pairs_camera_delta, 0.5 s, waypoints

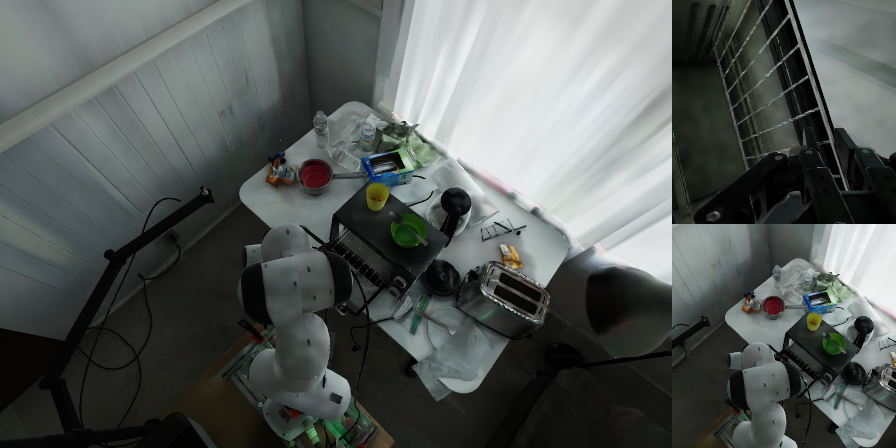R -15 123 1274, 79 5 61, -54 53 66, 21. Camera 1268, 0 -45 -89

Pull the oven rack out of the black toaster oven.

position x=-1 y=-1 z=+0 rotation rx=-0.1 ry=-0.3 rz=+0.0 grip=+14
